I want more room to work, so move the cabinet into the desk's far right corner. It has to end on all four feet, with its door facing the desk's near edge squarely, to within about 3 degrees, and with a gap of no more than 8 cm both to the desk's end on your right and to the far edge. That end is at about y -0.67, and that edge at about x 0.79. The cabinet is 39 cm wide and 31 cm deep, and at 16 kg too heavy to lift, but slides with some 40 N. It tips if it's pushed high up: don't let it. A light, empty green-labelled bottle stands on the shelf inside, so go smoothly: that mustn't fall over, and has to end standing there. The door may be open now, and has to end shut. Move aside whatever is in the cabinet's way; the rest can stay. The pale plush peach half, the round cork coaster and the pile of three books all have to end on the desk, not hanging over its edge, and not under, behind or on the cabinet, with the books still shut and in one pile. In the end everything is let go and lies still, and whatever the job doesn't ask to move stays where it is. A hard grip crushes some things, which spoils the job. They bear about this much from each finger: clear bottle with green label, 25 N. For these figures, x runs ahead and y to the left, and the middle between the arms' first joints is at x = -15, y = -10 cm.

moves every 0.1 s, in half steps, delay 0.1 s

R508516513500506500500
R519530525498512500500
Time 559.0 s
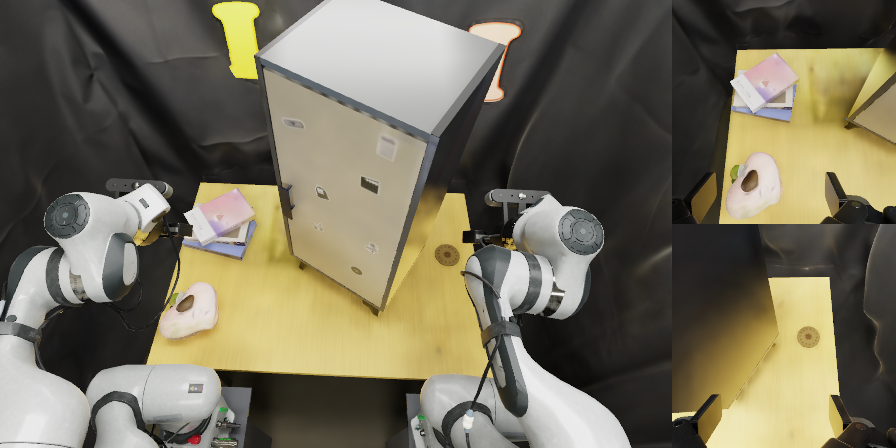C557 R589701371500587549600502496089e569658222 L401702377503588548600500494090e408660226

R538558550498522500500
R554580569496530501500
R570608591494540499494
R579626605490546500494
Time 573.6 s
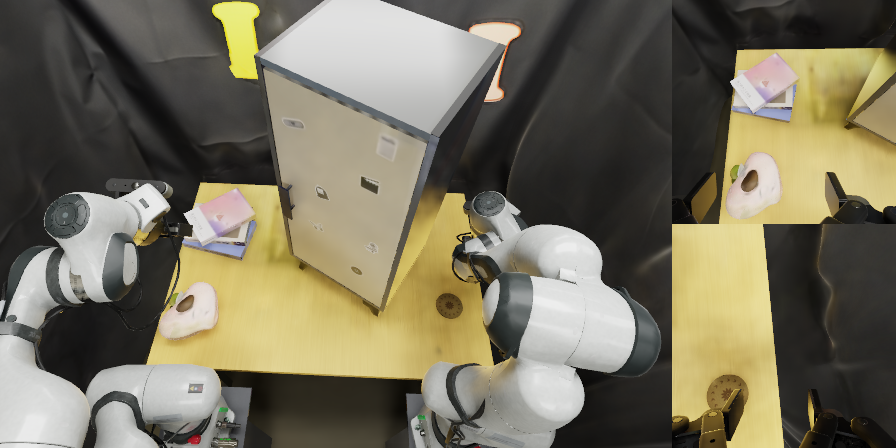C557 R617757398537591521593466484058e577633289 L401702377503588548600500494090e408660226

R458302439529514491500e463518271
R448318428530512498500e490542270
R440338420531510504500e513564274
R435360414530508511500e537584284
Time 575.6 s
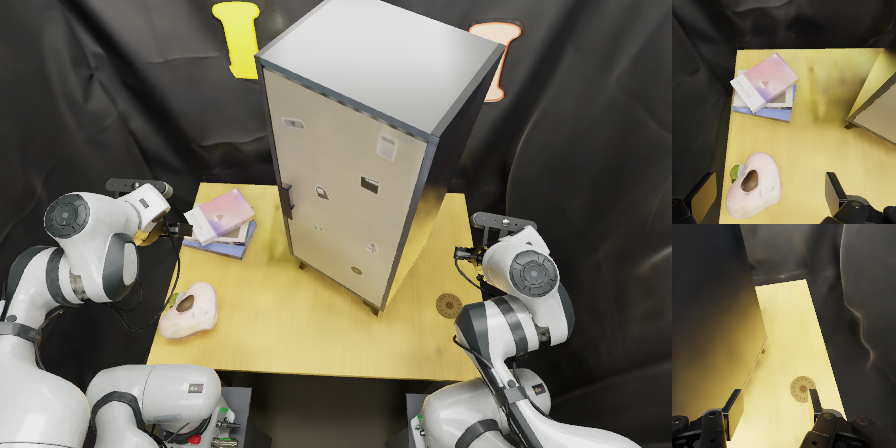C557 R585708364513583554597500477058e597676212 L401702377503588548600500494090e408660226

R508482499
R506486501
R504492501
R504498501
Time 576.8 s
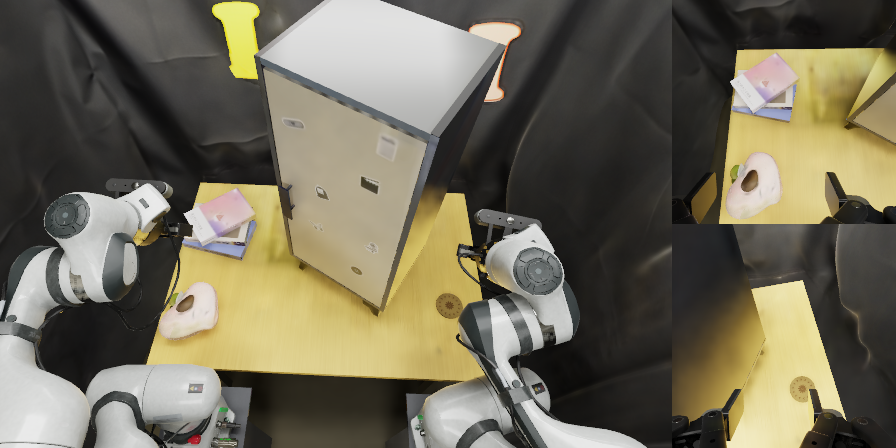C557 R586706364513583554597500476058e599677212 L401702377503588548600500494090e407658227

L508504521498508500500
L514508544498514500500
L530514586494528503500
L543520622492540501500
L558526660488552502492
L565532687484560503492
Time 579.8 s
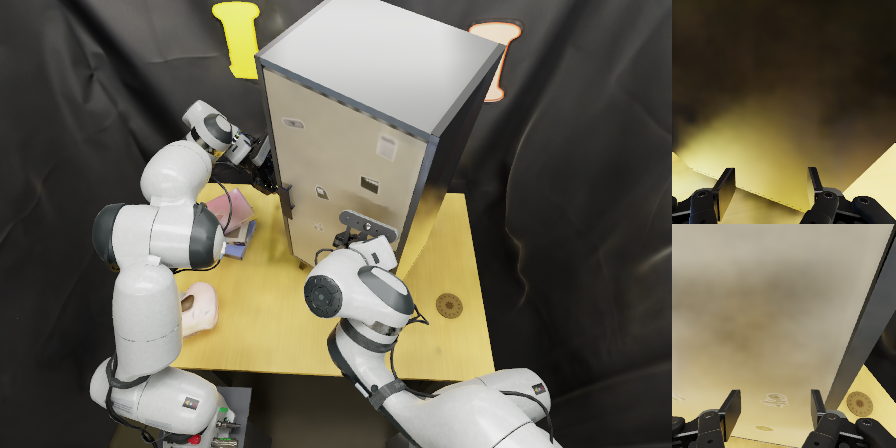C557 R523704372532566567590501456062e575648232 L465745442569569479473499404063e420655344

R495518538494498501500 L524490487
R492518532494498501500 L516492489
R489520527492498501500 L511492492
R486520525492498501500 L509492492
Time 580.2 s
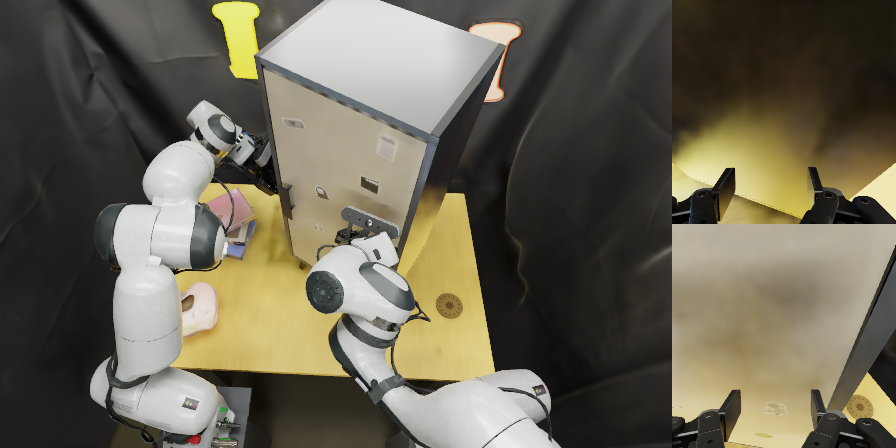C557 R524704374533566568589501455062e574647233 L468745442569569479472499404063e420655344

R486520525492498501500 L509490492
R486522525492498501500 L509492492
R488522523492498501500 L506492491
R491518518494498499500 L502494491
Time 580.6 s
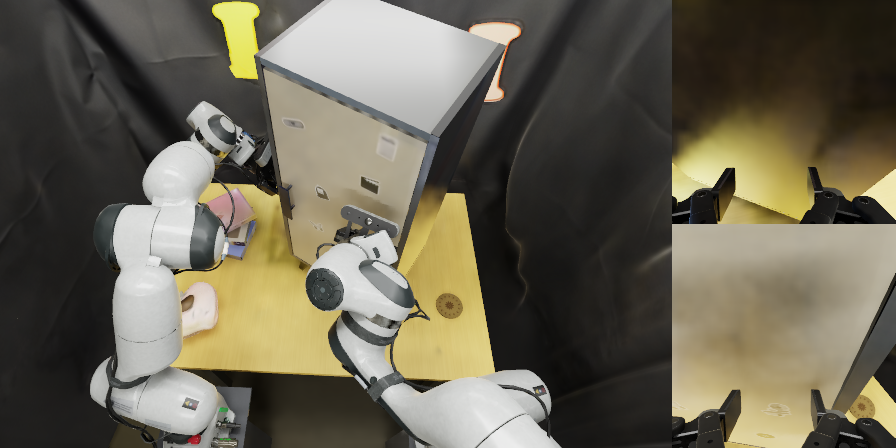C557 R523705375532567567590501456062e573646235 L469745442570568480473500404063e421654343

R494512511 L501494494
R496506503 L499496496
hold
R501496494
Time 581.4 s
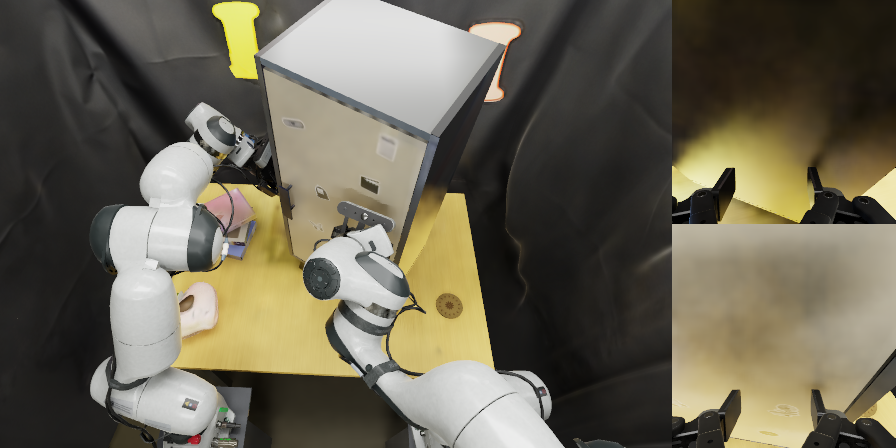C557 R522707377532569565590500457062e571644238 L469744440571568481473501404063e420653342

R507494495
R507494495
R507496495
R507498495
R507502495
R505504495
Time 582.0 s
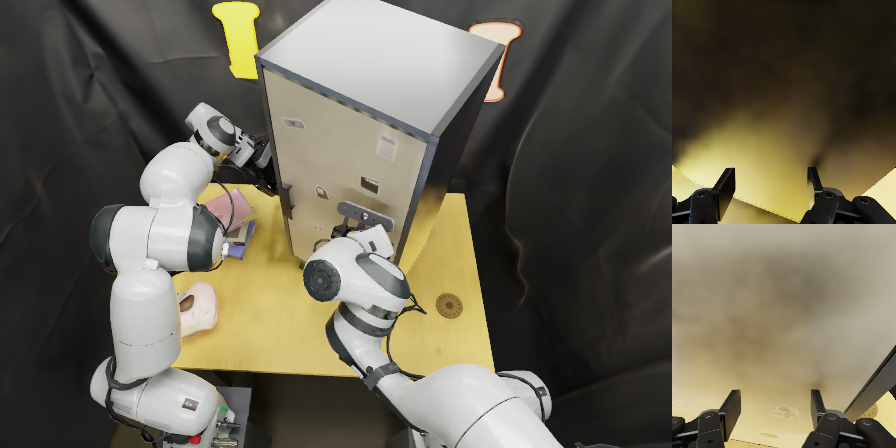C557 R522706377532568566590500457062e571644237 L469744440571568481473501404063e420653342

R504506497
R502504498
hold
hold
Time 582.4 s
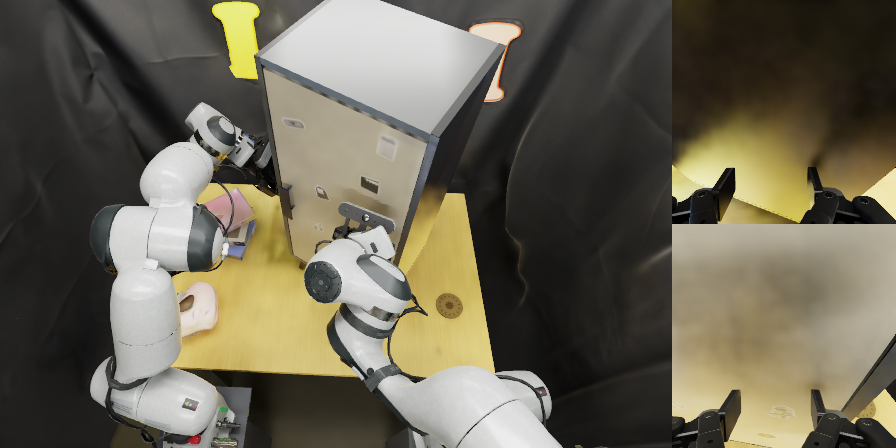C557 R523706377532568566590500456062e571645237 L469744440571568481473501404063e420653342

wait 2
R503498504 L506500499498502500500
R510494510 L511496494
R515488515500502498500 L517490491496502499500
R520484521 L522486488495504497500
R525478524 L528480485495504497500
R527474527501502496500 L533476480493504495500
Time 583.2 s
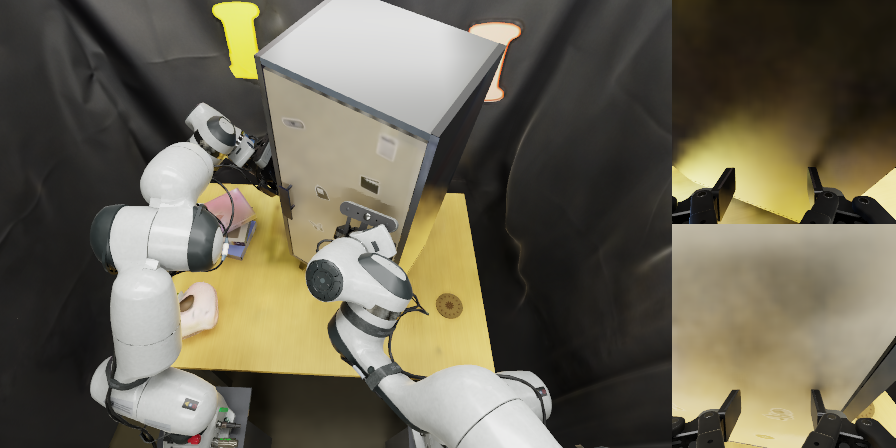C557 R524706377533568566590499456062e571645237 L469744440571568481473501404063e420653342

R533472533503504493500 L538474477493504495500
R538472538503504493500 L544470472491506494500
R545472543503504493500 L549468468491506494500
R550470548502504491500 L555468465490506492500
R554472551504506489500 L560468460488506492500
R559472556504506489500 L565468455488508490500
R559472556504506489500 L565468455488508490500
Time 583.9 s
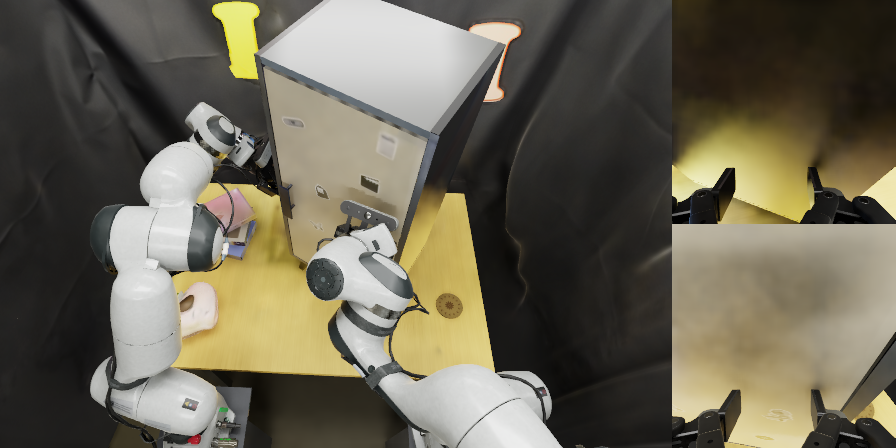C557 R524705378533568566590499456062e571645237 L469744441571568481473501404063e421653342

R564474557504504489500 L567468455488506490500
R563474555502502491500 L567466455488504492500
R563472555502500491500 L567466455488502492500
R565474555503498493500 L567464455488500492500
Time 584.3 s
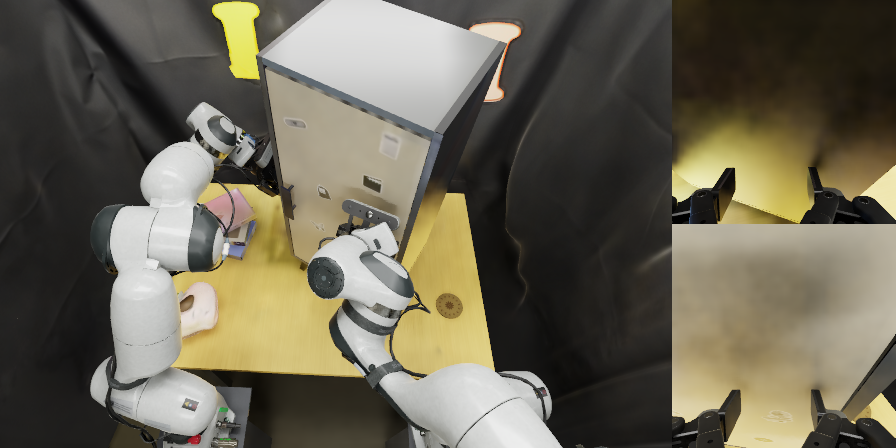C557 R526705378534567566590498456062e571645237 L470743440571568480472500404064e421653342

R571470556503494493500e496498503 L568462453488498492500
R580466558503492493500 L572462450488494492500
R577470555505494493500 L570462450488496492500
R571472552505492495500 L566466451491492494500
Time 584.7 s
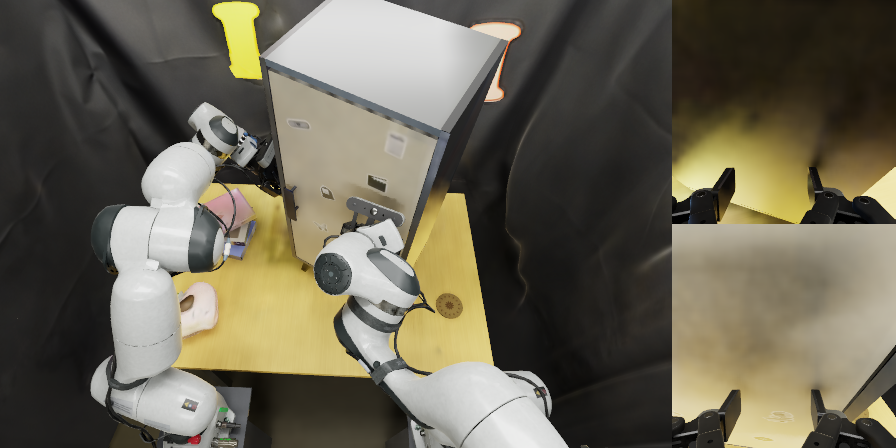C557 R528705379533568565590497457062e573645236 L471743439571567480473500404064e421652341

R573470554505488495500 L568466451491492494500
R569472552505490495500 L566464451491492494500
R567474553507490495500 L564462451491492494500
R569474554507488495500 L564464451491490494500
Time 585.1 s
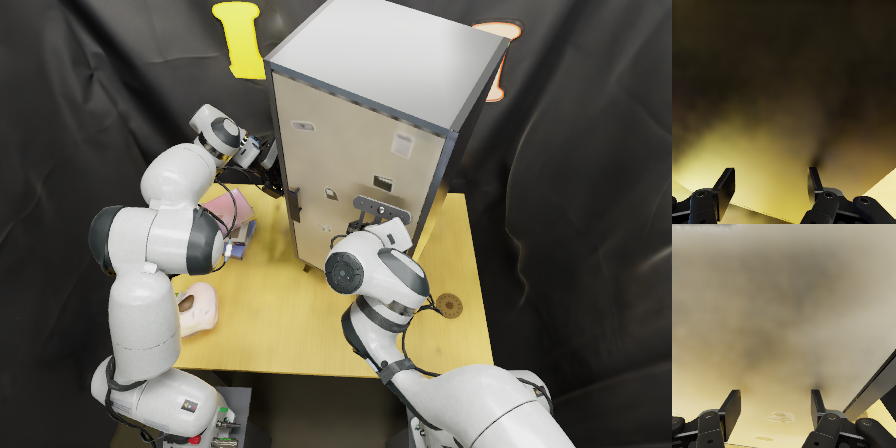C557 R530704379531568566592497460062e575646235 L473742438571568481475500403064e422651339

R580474558506486497500 L568466451490490492500
R575474551505490495500 L568468449490492492500
R566476551505490495500 L562472452493490493500
R560480548505490495500 L559470454493490495500
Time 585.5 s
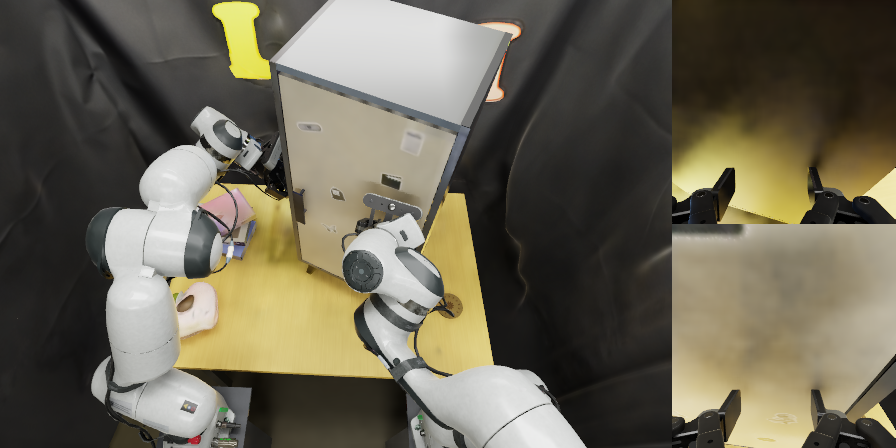C557 R536703381528568568593498464062e577647233 L476741436573567483478499402064e422649337

R558476548505488495500e505496505 L559468454493488495500
R565472553506486497500 L563464454493488493500
R562474551506490497500 L562462452493492493500
R558476550506490497500 L563464454493492493500
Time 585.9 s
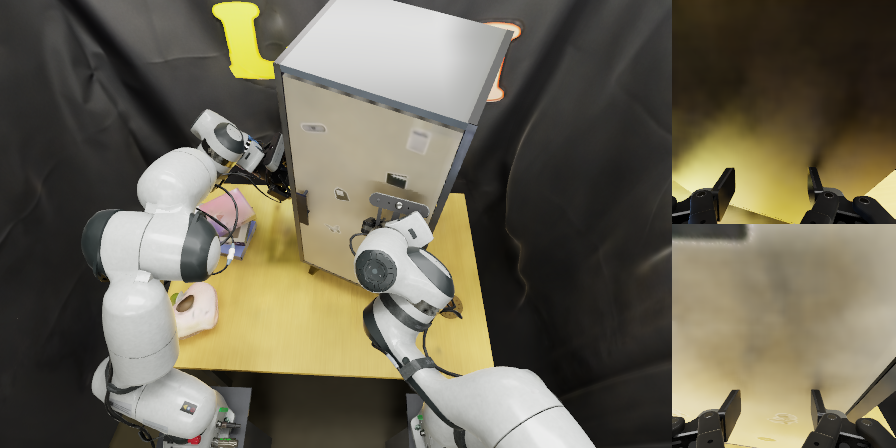C557 R539702382525569569595498468062e579648232 L477741435573567487482500402064e422647334

R557474553506488497500e502494510 L561466456493492493500
R564472557506486497500 L565464455493490493500
R569470556506488497500 L568462451491490494500
R556470551507490497500 L561464454493492495500
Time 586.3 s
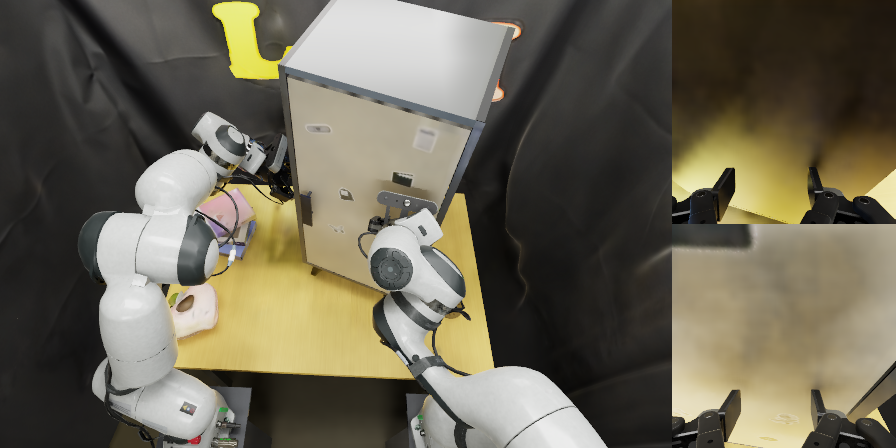C557 R542702384521569570596498473062e582649232 L479740434574567489485499401064e422646332

R550468550507490497500 L557462457493492495500
R546470548507488497500 L555462459493490495500
R546472550507488497500 L556464461493490495500
R548472552507486497500 L557466459495490495500
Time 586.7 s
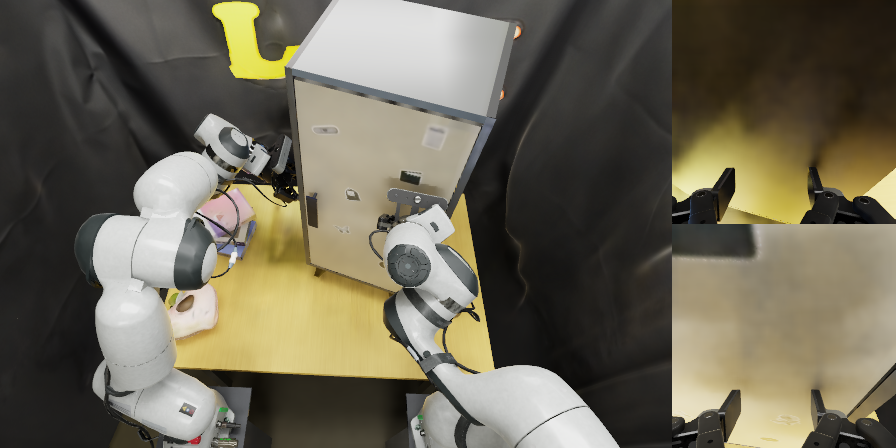C557 R546701385518569570597498476062e583649231 L481739433574567491488499401064e422644330

R544470551507490497500 L556468461495492495500
R542472551506490497500 L556470461495490495500
R542472551506488497500 L554472463495490495500
R542474553507488497500 L556474463495490495500
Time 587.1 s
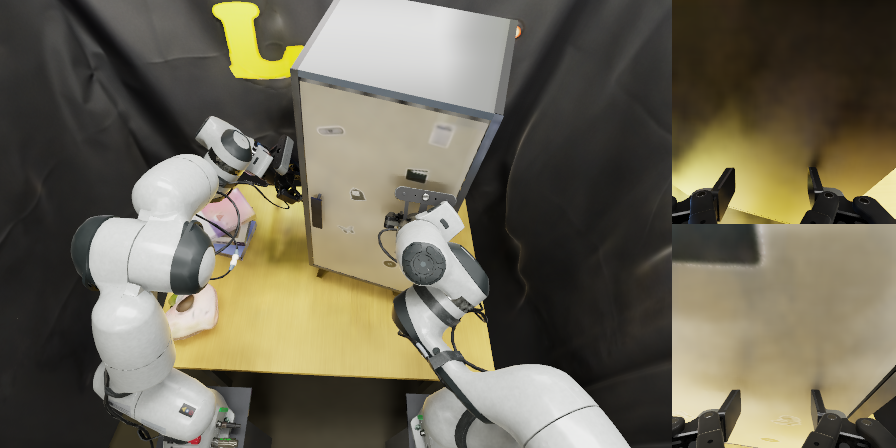C557 R549700387516569571598498480062e585650231 L483738432574567493492499400064e422643328

R545474555508486499500 L558474461495490495500
R545474557508486499500e512480530 L558472461495490495500
R546470559508486499500e512478532 L558468463495492495500
R546472559508488499500 L560466460495492495500
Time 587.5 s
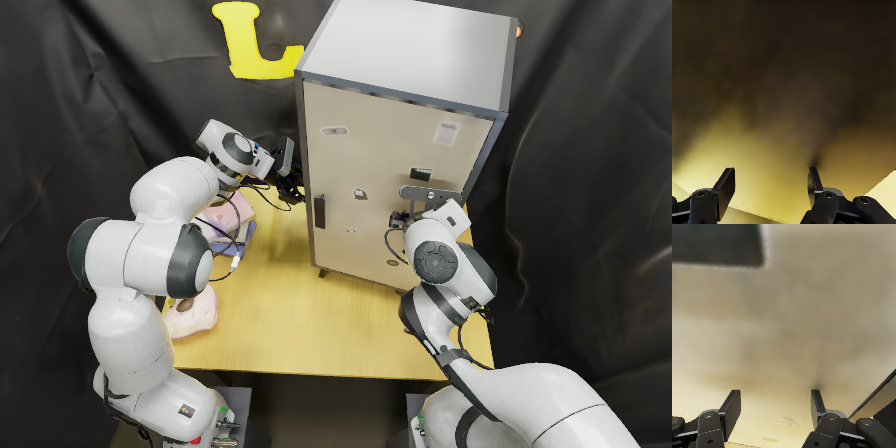C557 R552700388512568572599499485062e587650231 L484738431575567496495499400064e422642326

R541474555506488497500 L556468463495492495500
R537476556507488497500 L553470466495490495500
R537472558507488497500 L553468466495490495500
R542468563508486499500e510472541 L557466465495490495500
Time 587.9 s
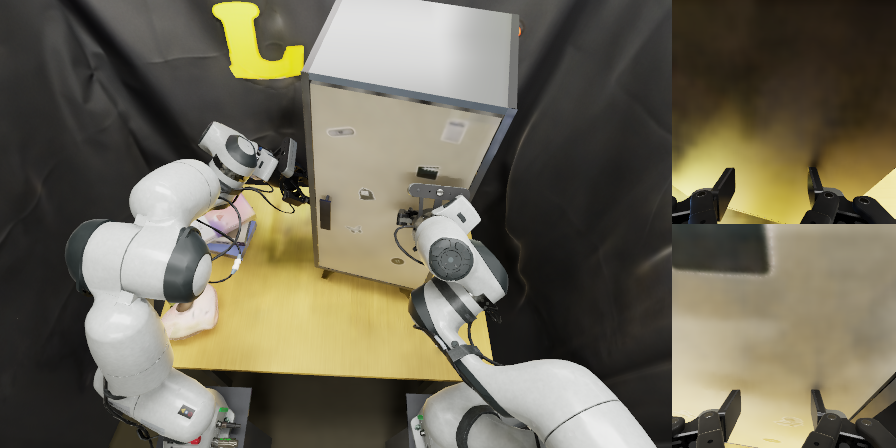C557 R554699389510568573599498487062e590650231 L486737430575567498498499400064e422641324

R545468565508486499500 L557462467495492495500
R547470565506490499500 L560460464495492495500
R547466568506488497500e511468547 L559458467495492495500
R557464575506488499500e514466552 L563458466495492495500
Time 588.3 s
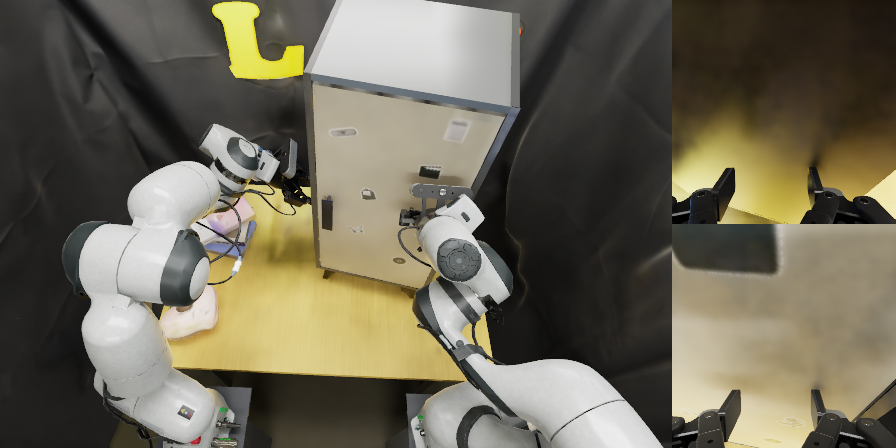C557 R555699390506567574600499493062e592651231 L487737430574567501502499400064e421640322

R557468575506490497500 L566460463495492495500
R550466574506490497500 L561460466497490494500
R546462573507492495500e504462554 L557458469497492494500
R553462580507490497500 L561454468497492493500
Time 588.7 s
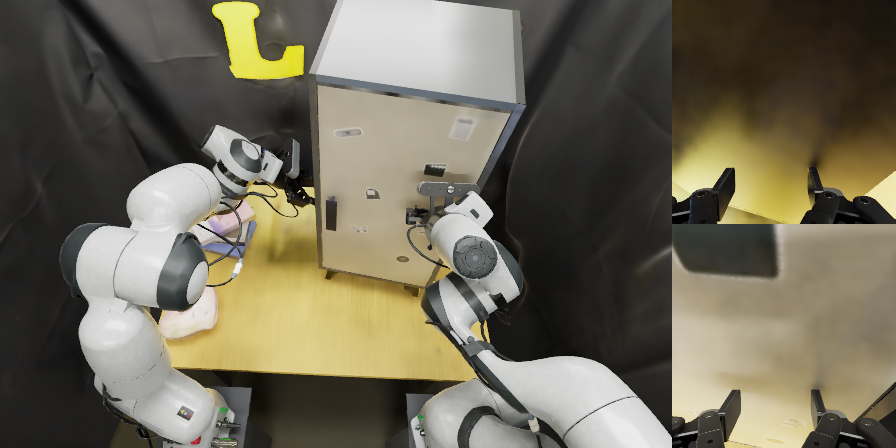C557 R558698392502567574600500498062e594651232 L488736430574567503505499400064e421639321

R553464580506492497500e505458562 L565456466497492493500
R559462585507492497500e508456566 L569456465495492493500
R564458592507490497500e513454571 L569454467497490493500
R571454599507488497500 L573456468497490493500
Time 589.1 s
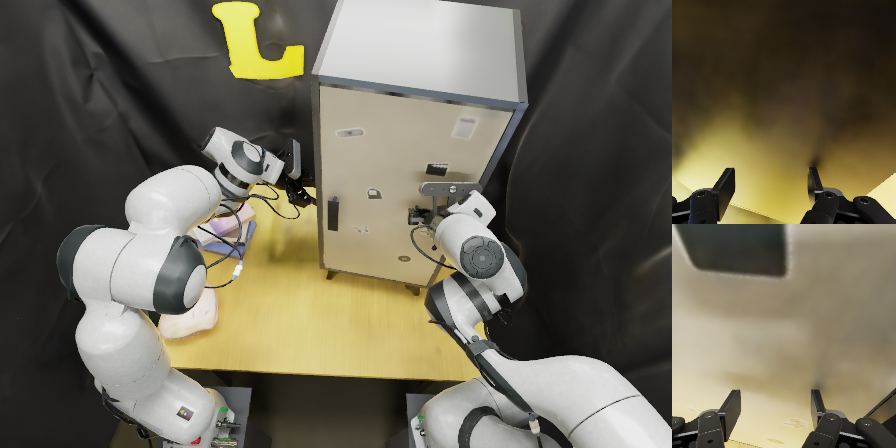C557 R559698392499567574600500502062e597652232 L489735429574567505508499400064e421639319

R564458592505494495500e505452572 L569458467497492493500
R565452596507492495500 L569456467495492493500
R558456595507494495500 L567458469497492493500
R550456592507494493500 L560460473497492494500
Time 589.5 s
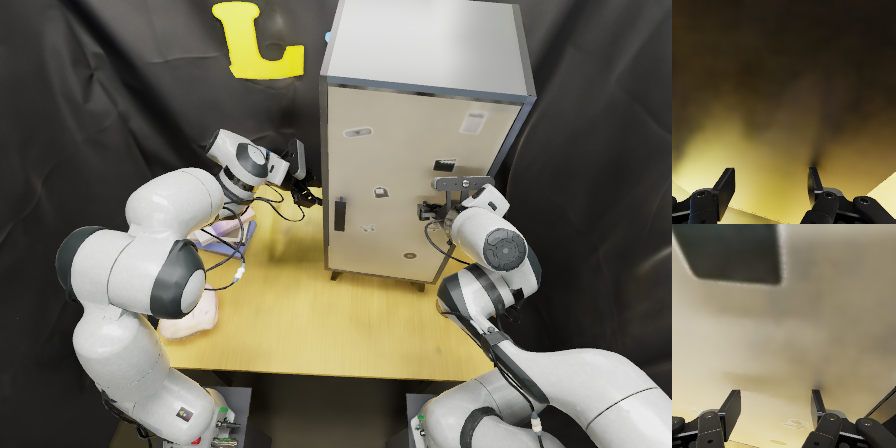C557 R564697395495567574600501506062e601652234 L493734428574567507511499401064e421638318

R544456592507494493500e498450576 L554460474497490494500
R549452597507492493500 L558458473497490494500
R542456594507494495500 L556456473497492494500
R542458596509492492500e499448580 L554454474499492494500
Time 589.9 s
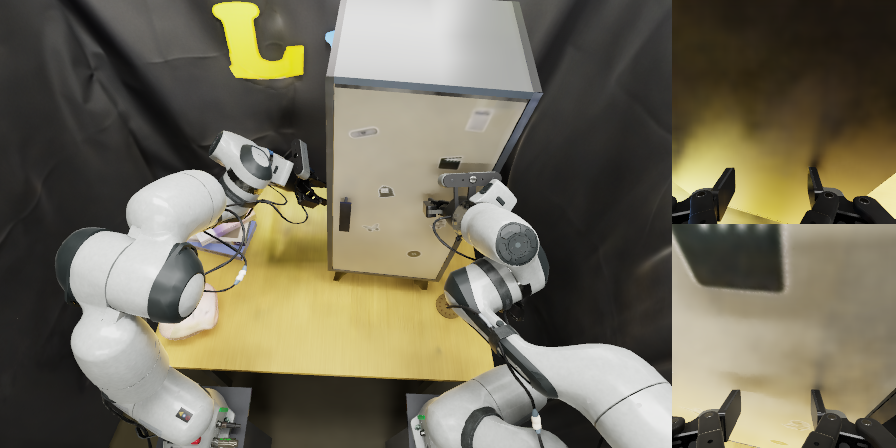C557 R566697396494567574600501508062e603652236 L494733428573567510514499401064e422638317

R548458603509492492500 L558450475499492492500
R550460603509492494500 L560452475499492494500
R543464600509492492500 L554454476497490494500
R536464597509492492500 L551454476497490494500
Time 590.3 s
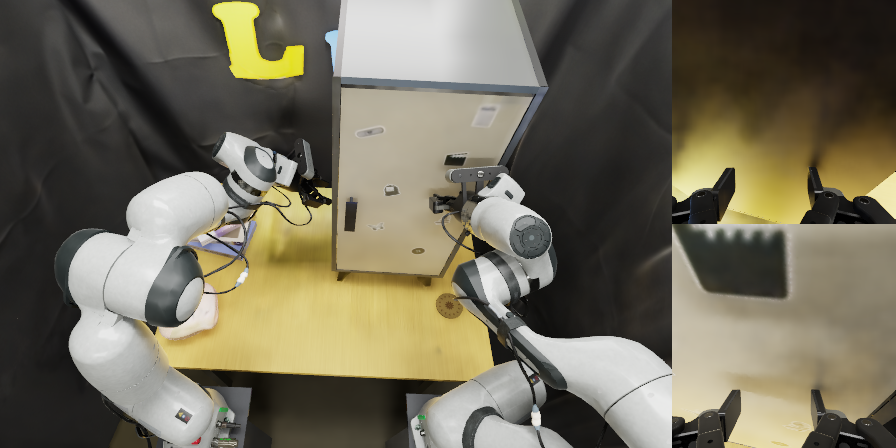C557 R570695400490567574599501513062e606651238 L498732427573567511517499401064e422637315

R527462589509494492500 L543458478499492494500
R522466587509494492500 L541458480499492494500
R523466589509494492500 L539460481499490496500
R523470591509492494500 L539462481499490496500
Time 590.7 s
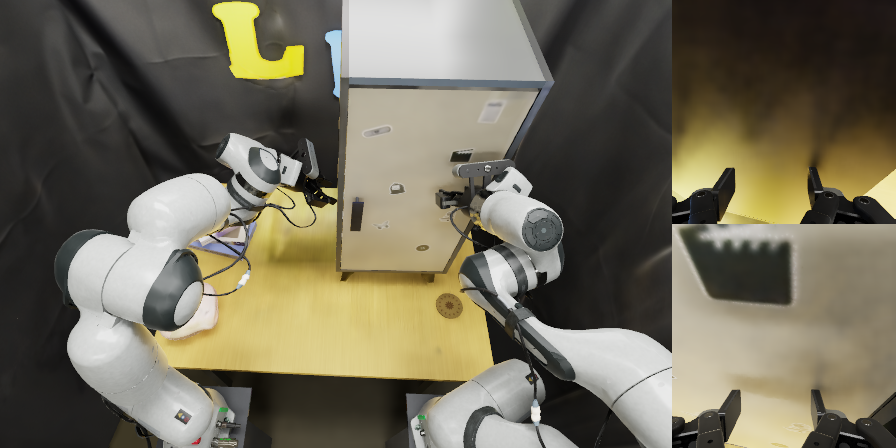C557 R573695402488567574599500516062e608651241 L500731427573567513519498402064e422637314

R523470593509492494500 L541460482499488496500
R529466600509490494500e505454593 L543458482499488496500
R531462602509490494500 L546458483499490494500
R533466602507492495500 L547456481499492494500
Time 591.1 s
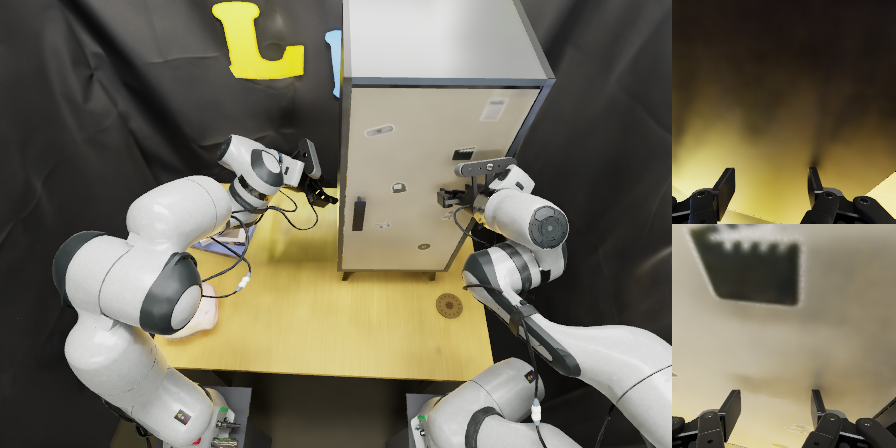C557 R574694404485566574598500520062e611651242 L501730427573567516523498403064e422636313

R529464598507494493500e494452591 L543456482501492496500
R532460604509492492500 L546454483501490494500
R531462602509494492500e493450591 L546454483501492494500
R534460606509494492500 L548452483499492494500
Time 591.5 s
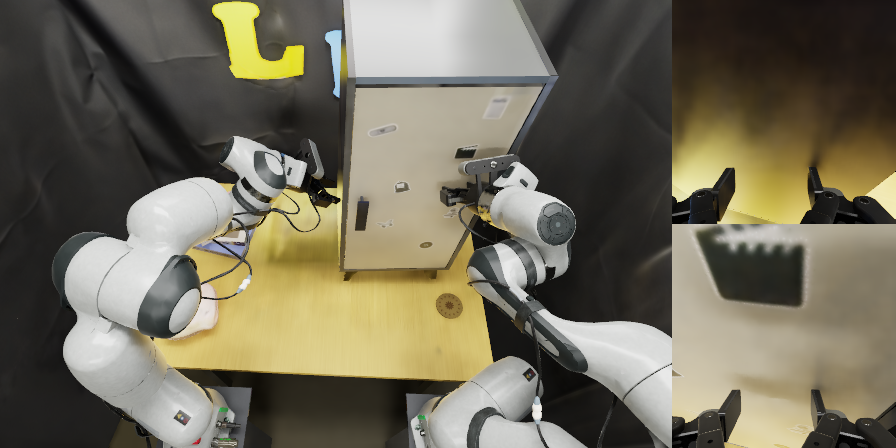C557 R575695405482566573597501523062e614652244 L502729427572567518526499403064e422636312

R533460600507496493500e490450587 L540456484499494496500
R534458597507498493500e487450584 L534460488499494496500
R532466584505502493500 L526464487
R521470569503504493500e473454560 L513468492502496498500
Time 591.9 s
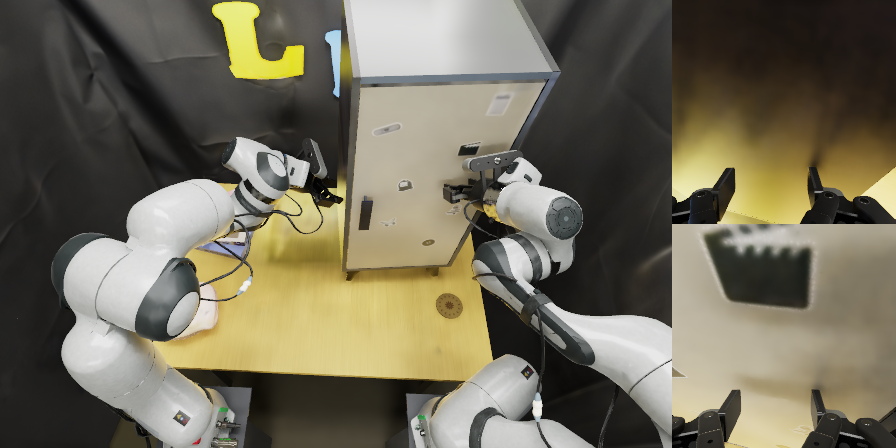C557 R576694407480566573597501526062e616652246 L503728426572567519527498404064e422636312

R520474565503504493500e474454556 L507470493
R520476565503504493500 L505470493
R520476565503504493500 L505468493
R520476565503504493500 L505464493
R520476565503504493500 L505462493
R500500500500500500500 L500500500500500500500
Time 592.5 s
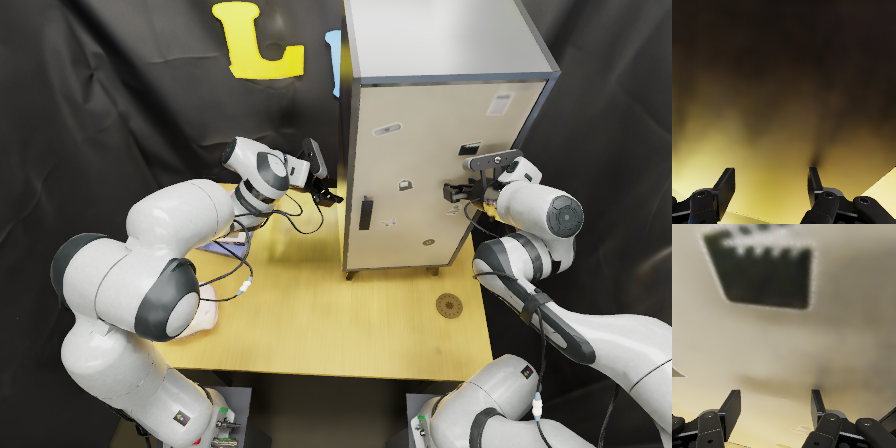C557 R576694407480566572597501526062e616652246 L503727426572567519527498404064e422636311

L500500500
R500500498
hold
R504496499 L498494502
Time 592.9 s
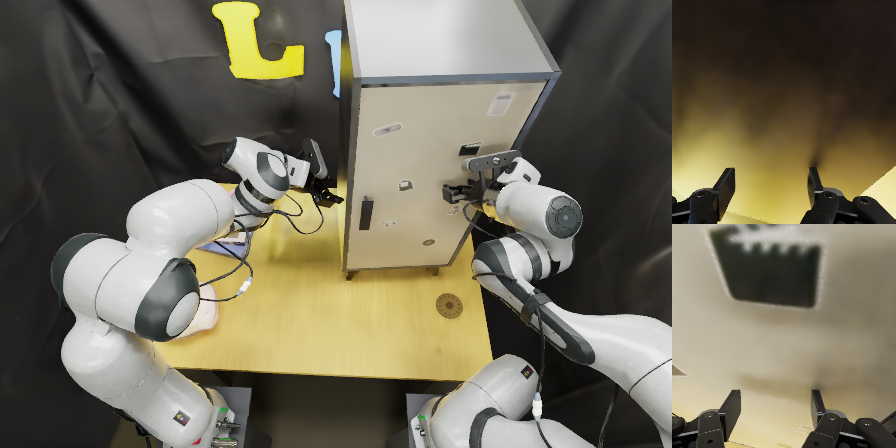C557 R576695407480566572596500526062e616652246 L504728426572567518527497404064e422636311

R504496501e502502498 L498492502
R506496501e502502498 L498492502
R506496501 L498492502
R506496501 L498492502
R504496501 L498492502
R502496502 L498494502
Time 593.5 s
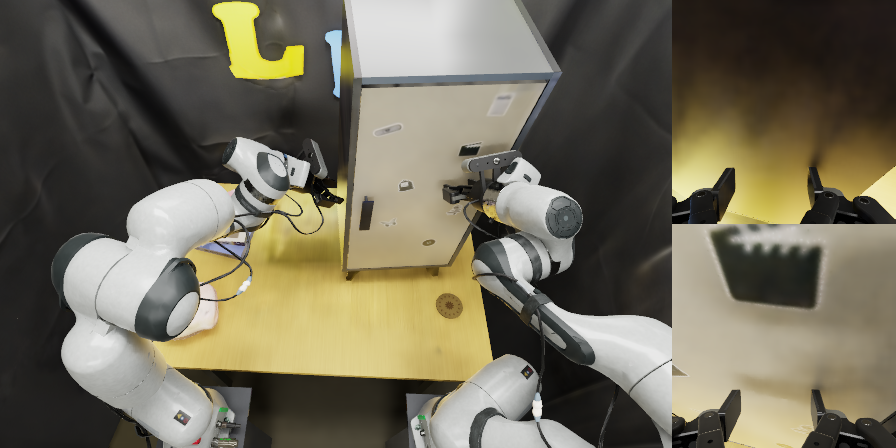C557 R576694407480566572597501526062e616652246 L504728426572567518527497404064e422636312

L498494502
L498496500
hold
hold
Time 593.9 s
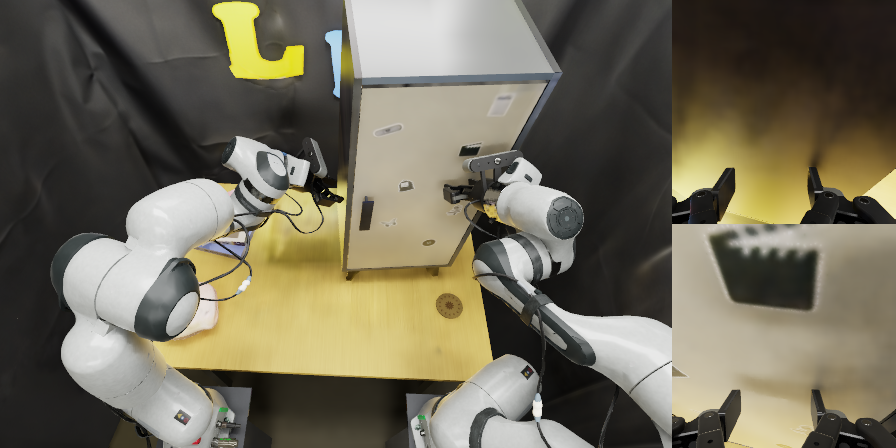C557 R576694406480566572597501526062e616653245 L504727426572566519527498404064e422636311

hold
hold
hold
R485500485
R469500467
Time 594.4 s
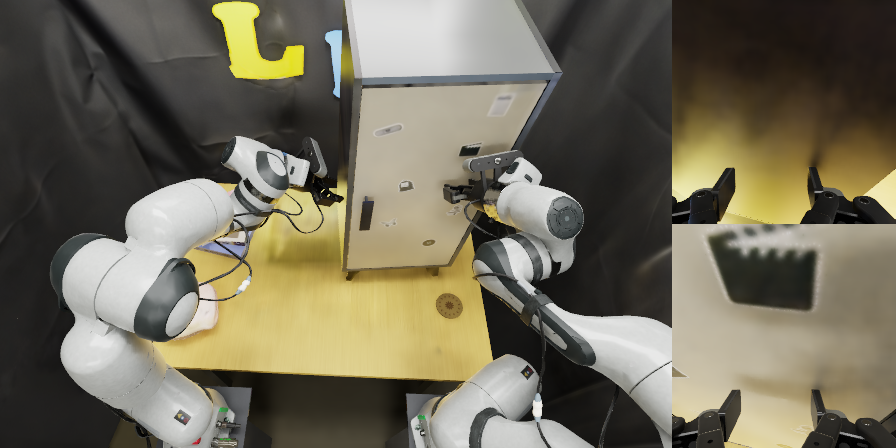C557 R576694406480566572597501525062e616653245 L504727426572566519527498404064e422636311

R441500456498504498500
R416504444496510499500
R389508448489520496500
R370510457485530495500
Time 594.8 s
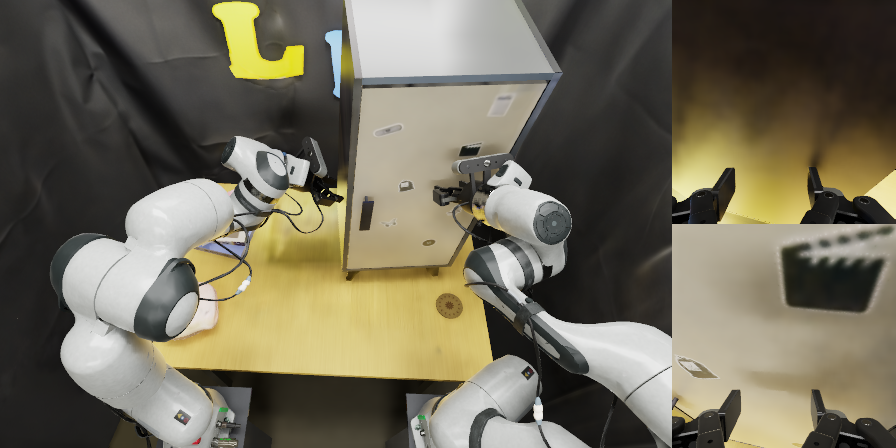C557 R565692401482566573597503522062e612652243 L504727426572566519527498404064e422636311

R360514469482534493494 L485502507
R359518484482538491494 L470502516
R377524505482534491494 L464506535501498492500
R394522522482528493500 L465508551501498482500
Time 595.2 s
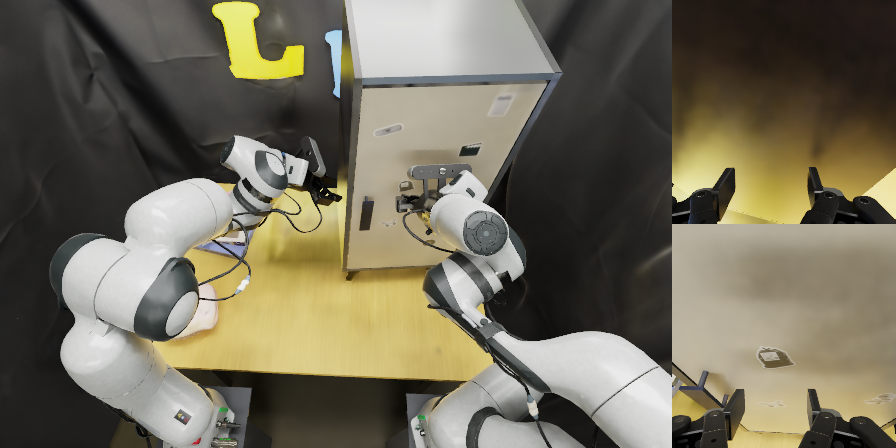C557 R542691393494570571600503506056e603647243 L501727428572567520528498404064e421636312

R411524535487518494500 L477514573500496467500
R422524541489510494500 L489520596501496459500
R426526542491506496500 L499524612502494455500
R428528540493506495500 L505526623503494453500
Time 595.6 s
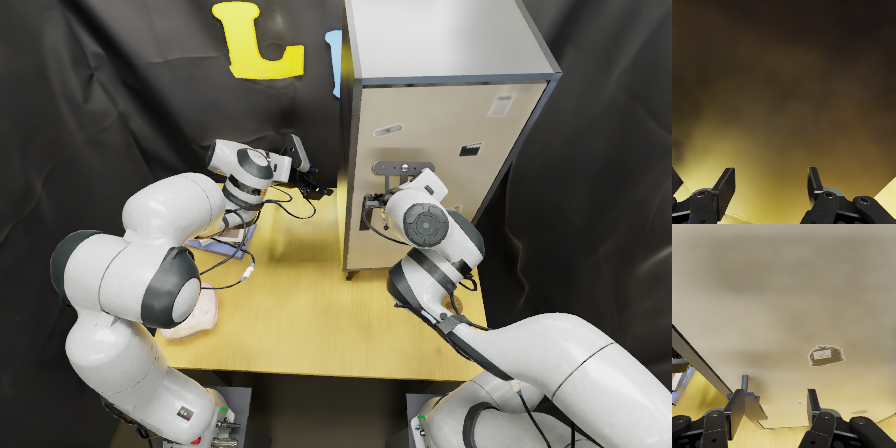C557 R529692395499573569600502500056e594640249 L496728436581554522531493405064e421638318

R434536537493504495500 L511522614504494457500
R441544535493504495500 L516516599505494462500
R463556533493504495500 L523508577505496475500
R482564532493504495500 L528500562505498483500
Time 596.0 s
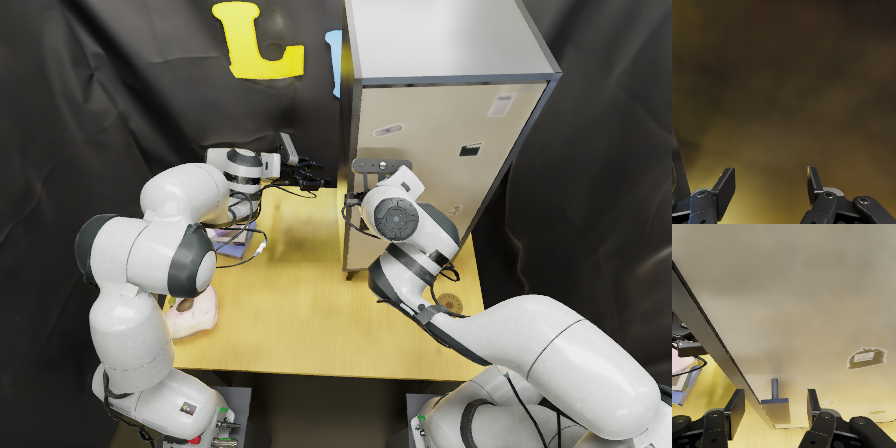C557 R520695397500574567600502498056e589637256 L495733448588539525533487406064e423644329

R493570530493504497500 L533494549504500489500
R499572529495504497500 L536492542504500491500
R500572524 L538494538504500491500
R500572520497502496500 L535496536503500493500
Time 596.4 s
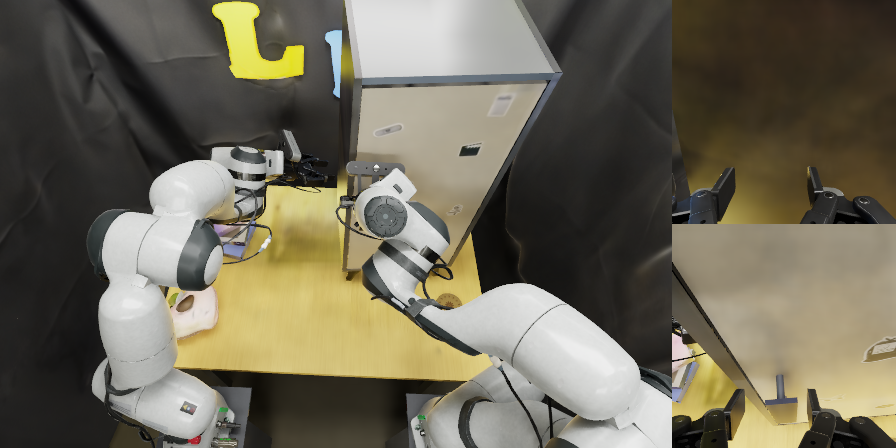C557 R519702399500576565600503496056e586635259 L499732451589537525532487406064e424647333

R508558519497500494460 L529500533503498493500
R513542518499500494460 L520500531501498494500
R513530518501500494460 L515502528501498494500
R511524516501498496462 L513502526
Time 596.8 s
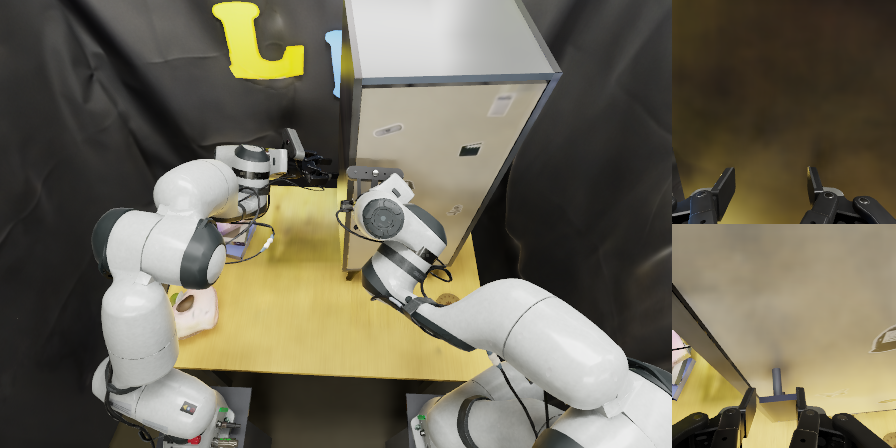C557 R520706399501577563600502495030e584635261 L501732452590537525531488406064e425648334

R507522515501498496470 L511502524
R507522515501498496470 L511500524501496496500
R507522515501498496470 L510502521
R507522515 L509502515
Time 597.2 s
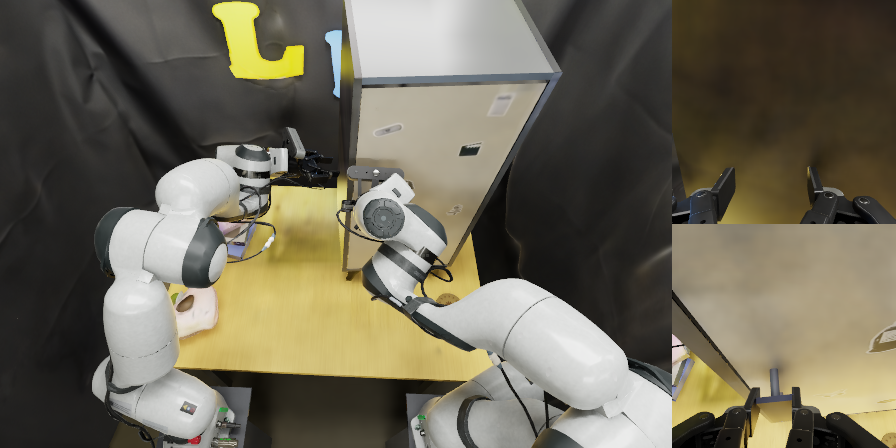C557 R520706399501577564600502495030e584635261 L502732454590535526532487406064e426648335

R507522515 L505502507
R506522513
R508522513
R508524513 L504498497
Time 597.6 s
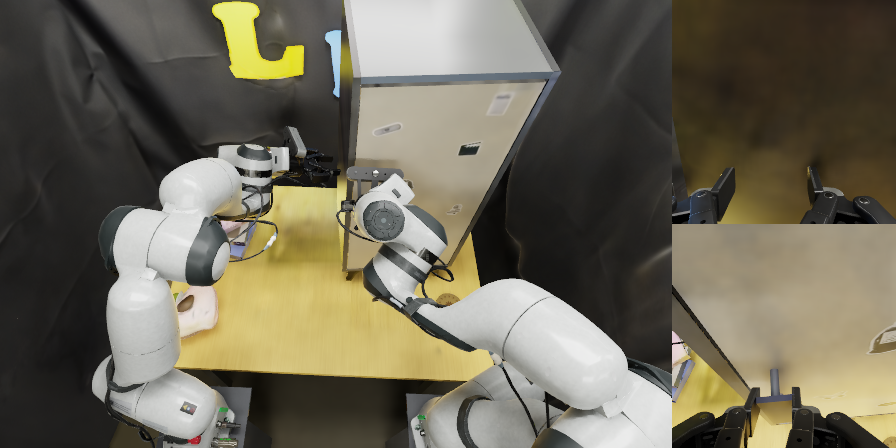C557 R520706400501576565600502496030e584635261 L502732456590535526532487406064e426649336

R508524513 L504498497
R508524513 L504498497
R508524513 L504498497
R517524515 L507496497
R524520520497504494490 L513490495500502498500
